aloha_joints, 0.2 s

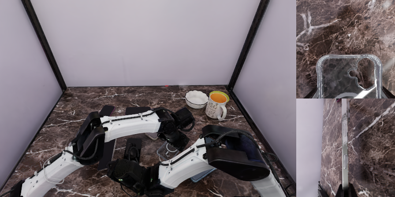R joints 87 129 72 28 30 86, 146 149 54, 58 70 -42, 0 -51 -86, 8. L joints -66 151 136 -53 -9 -22, 271 -129 25, 30 -27 -91, -66 -75 1, 75. Camera -174 -5 666, 77 0 -64, -1 -100 -1
[-1.153, 2.639, 2.381, -0.927, -0.162, -0.392, 0.80, 1.516, 2.243, 1.254, 0.487, 0.521, 1.495, 0.08]

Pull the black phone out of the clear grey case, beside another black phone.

[-1.152, 2.661, 2.397, -0.925, -0.190, -0.408, 0.59, 1.506, 2.297, 1.263, 0.539, 0.503, 1.485, 0.00]
